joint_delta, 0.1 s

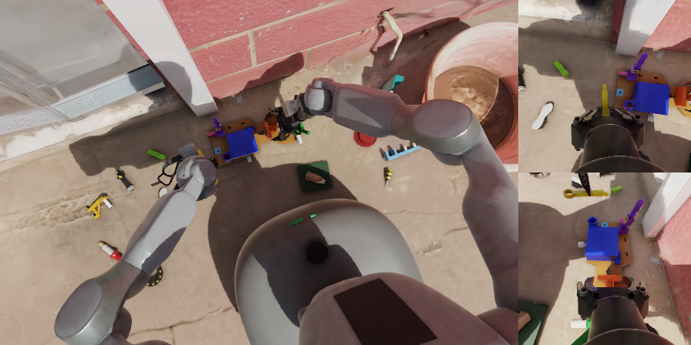R joints 0 78 -88 39 47 0 -36, 504 0 34, 1 50 -87, 100 0 1, 74. L joints 17 -44 51 -84 -119 25 -52, 447 246 93, 18 5 -98, 15 -99 -2, 13. Camera 312 99 1142, 5 -2 -100, -32 -95 0

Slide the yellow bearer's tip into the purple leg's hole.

R493497520497489495498501 L487470506512508519496487
